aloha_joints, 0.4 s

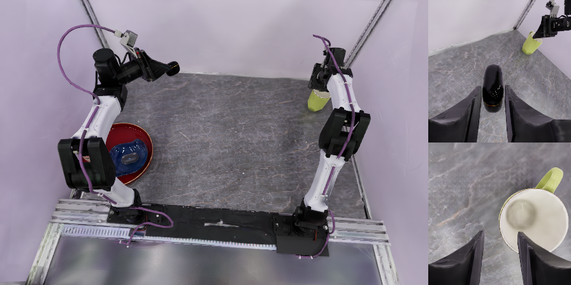R joints -9 128 118 -37 4 3, 568 -394 141, 67 -15 -73, -22 -98 0, 35. L joints 7 87 71 16 54 -23, 437 214 336, 68 -73 0, -67 -62 41, 22. Camera -191 6 919, 50 3 -87, 7 -100 1
[0.118, 1.522, 1.232, 0.274, 0.934, -0.397, 0.27, -0.160, 2.234, 2.056, -0.644, 0.068, 0.056, 0.42]

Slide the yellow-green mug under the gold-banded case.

[0.118, 1.522, 1.232, 0.274, 0.934, -0.397, 0.00, -0.170, 2.275, 2.035, -0.557, 0.059, 0.042, 0.40]
